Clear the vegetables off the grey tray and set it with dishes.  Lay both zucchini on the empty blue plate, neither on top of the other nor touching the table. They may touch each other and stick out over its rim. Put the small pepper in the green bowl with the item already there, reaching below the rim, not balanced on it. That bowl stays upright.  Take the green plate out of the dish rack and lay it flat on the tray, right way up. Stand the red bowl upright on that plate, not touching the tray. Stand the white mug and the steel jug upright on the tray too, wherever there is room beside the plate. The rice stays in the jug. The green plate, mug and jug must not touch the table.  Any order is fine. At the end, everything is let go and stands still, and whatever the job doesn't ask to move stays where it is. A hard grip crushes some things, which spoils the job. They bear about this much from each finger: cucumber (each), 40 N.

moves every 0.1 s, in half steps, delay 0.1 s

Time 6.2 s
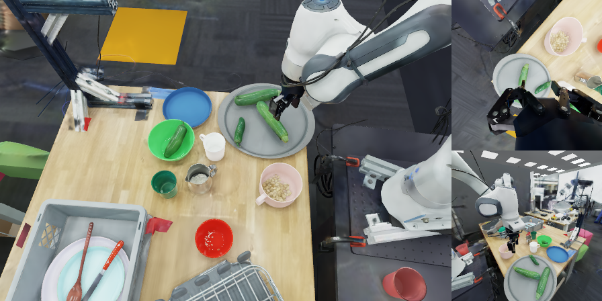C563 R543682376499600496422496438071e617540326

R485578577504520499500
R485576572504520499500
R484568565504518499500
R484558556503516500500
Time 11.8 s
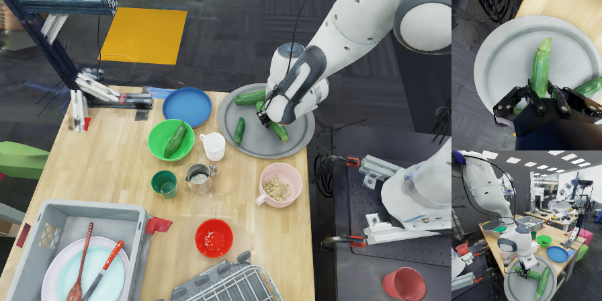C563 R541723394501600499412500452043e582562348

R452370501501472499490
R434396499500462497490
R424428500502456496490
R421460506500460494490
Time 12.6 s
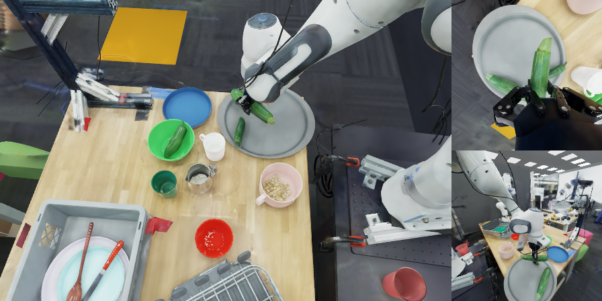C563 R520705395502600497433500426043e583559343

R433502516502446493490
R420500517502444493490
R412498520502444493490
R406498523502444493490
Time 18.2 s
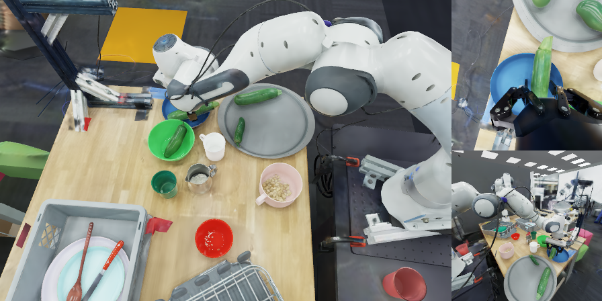C563 R469725404512599503527500404057e559607353

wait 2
R497470497
R493442496
R511406500
R534378501
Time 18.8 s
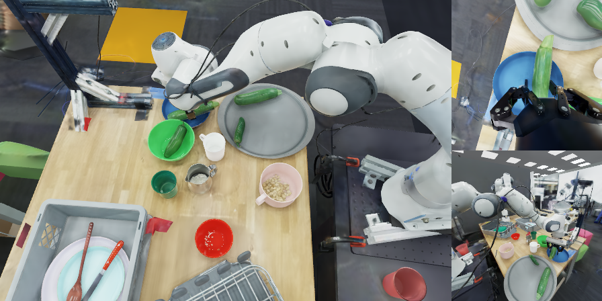C563 R467721405510599504527501404057e559605353

R566388503497500497500
R595410502494500497500
R616442501493500498505
R624464501493498501505
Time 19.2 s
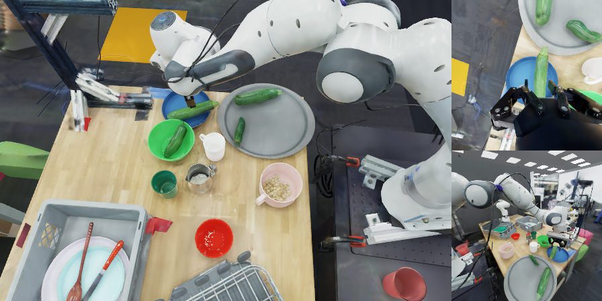C563 R472707409510599506525503403058e563593353

R626478500491496503507
R625480495491494505500
R620478494491494505507
R618476491490494507505
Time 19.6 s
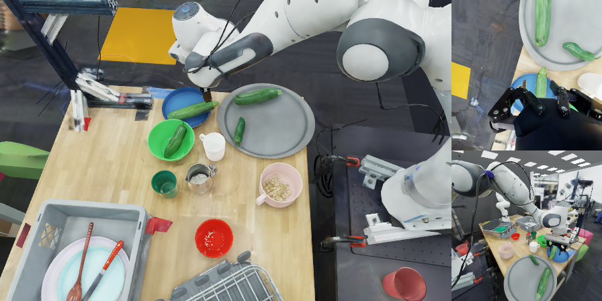C563 R486706413509600505524503403066e569582355

R616474489491494505500
R615476488491496505500
R612478485493496507500
R611478486491496508500
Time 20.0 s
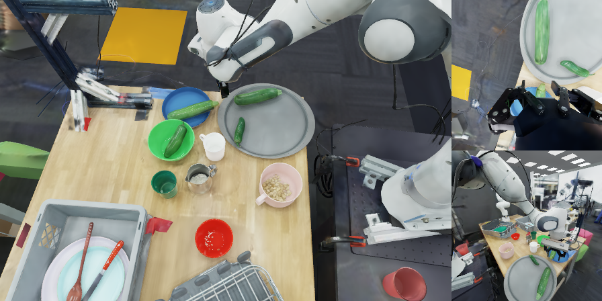C563 R498705417507600504524503403070e575575356

R609480488491494508500
R611482489491494508500
R583484483493494507500
R576486481493494507500
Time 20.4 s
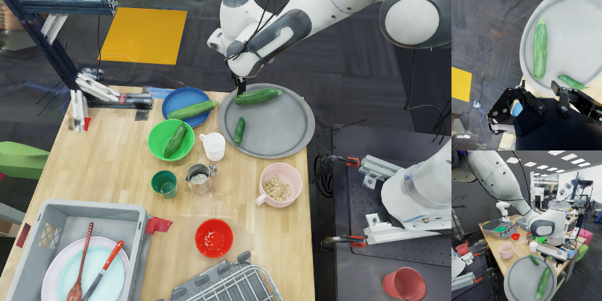C563 R513705420505600503524502403070e582569357

R566486479494494505500
R563488479494494505500
R550488478494494505500
R546488479494496505500
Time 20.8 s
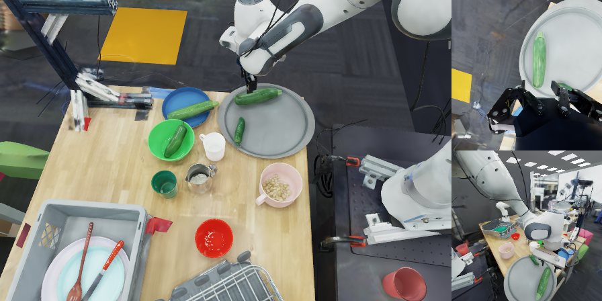C563 R520705421504600503524502403070e585566358

R543488479494496505500
R540488479494494505500
R539488480494494505500
R536488480494494505500
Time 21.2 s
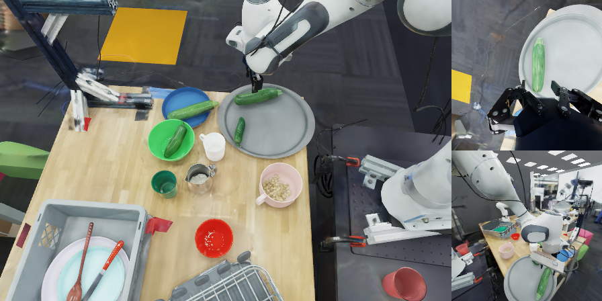C563 R524705422503600502524501403070e587565358

R535488478494494505500
R533488480494494505500
R530488477494496505500
R525486477494496505500
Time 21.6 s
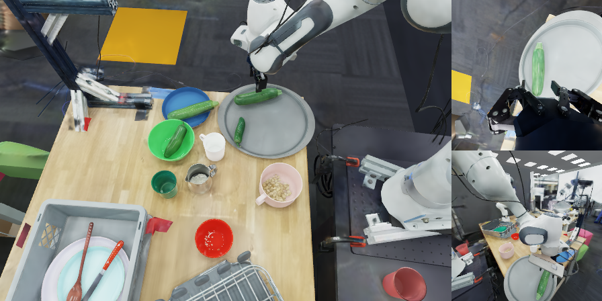C563 R527706423503600502524501403070e588564358

R518486475496494504500
R514486474497494506500
R512486472497494506500
R512486472496494504500
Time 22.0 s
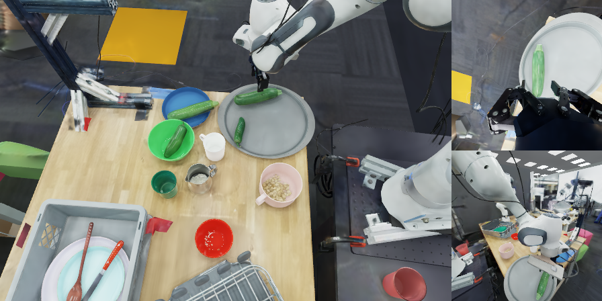C563 R527705423502600502524501403070e589563358

R512488475496496504500
R512490483
R509496492
R504500496
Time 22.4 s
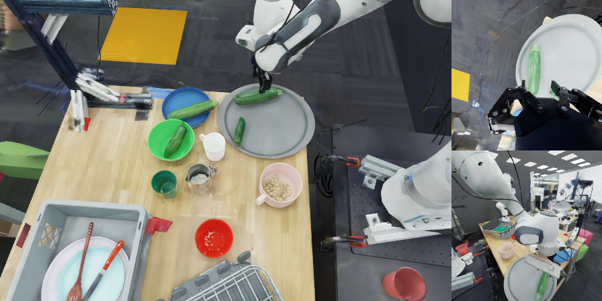C563 R529703420500600500526500403070e591561357

hold
R496504501
R494504503
R496504504
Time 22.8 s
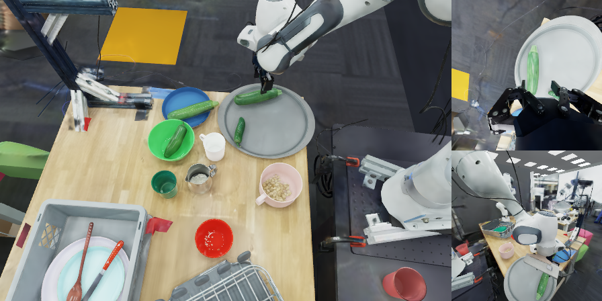C563 R529703419500600500526500403070e592560357

R496504504
R496504504
R496504504
R496504504
R496504504
R496504504
R496504504
R496502504
R497502503
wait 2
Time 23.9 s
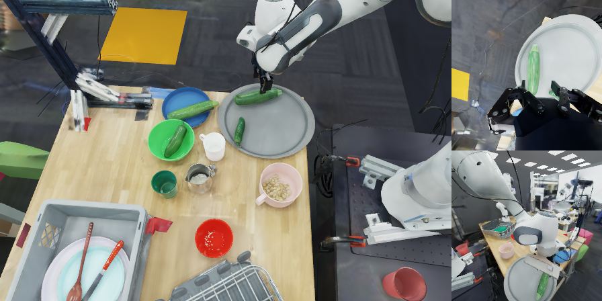C563 R529704420500600500526500403070e591561357

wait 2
R501524501
R500550503499498499500
R498572504
R497586506
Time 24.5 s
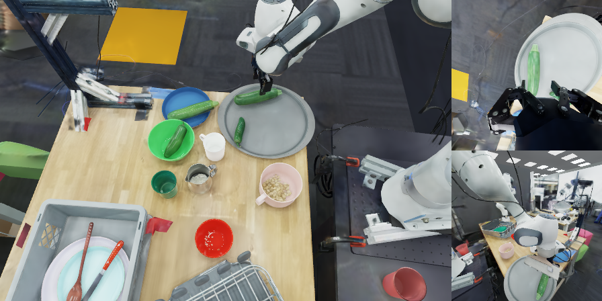C563 R529708420500600499526499403070e590564359

R497586508
R497578508
R497560508
R498546510
